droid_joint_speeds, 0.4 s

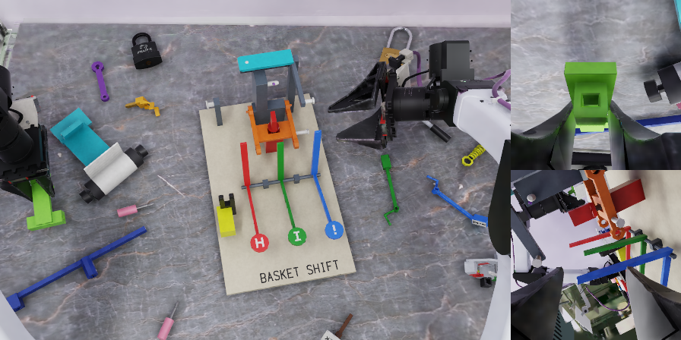R joints 1 128 91 -24 -65 46, 449 -131 121, 19 91 -36, -33 -29 -90, 60. L joints 15 120 91 -61 0 0, 347 395 53, -1 -2 -100, 25 -97 1, 28. Camera 5 6 868, 42 1 -91, 0 -100 -1

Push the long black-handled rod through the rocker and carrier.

[0.00, 0.00, 0.00, 0.00, 0.00, 0.00, 0.31, 0.01, 0.00, 0.00, 0.00, 0.01, -0.01, 1.00]
